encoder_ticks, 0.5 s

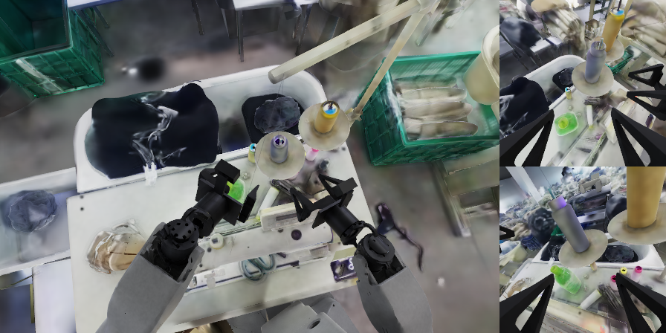R joints 42 9 -7 142 -15 -32 3, 364 -237 337, 93 2 -36, -10 -95 -31, 89. L joints 33 37 -54 -122 54 52 0, 456 -97 396, 28 -76 -59, -91 -40 8, 83. Camera 329 -40 1041, 21 -14 -97, -55 -83 0
2528,2153,1967,3659,1880,1684,2087,89,2426,2464,1430,665,2665,2643,2052,83

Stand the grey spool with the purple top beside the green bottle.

2531,2154,1971,3657,1882,1689,2086,89,2621,2373,1251,797,2660,2602,2140,78
